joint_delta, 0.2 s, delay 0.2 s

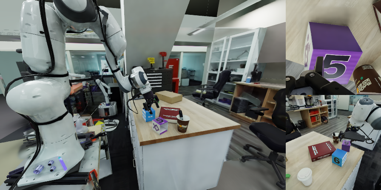R joints 0 10 12 -138 -49 157 123, 540 105 132, 32 -20 -93, 88 42 21, 88. Camera 214 -476 455, 35 89 -28, 93 -37 -2

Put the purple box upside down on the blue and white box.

R532530484523459422624501
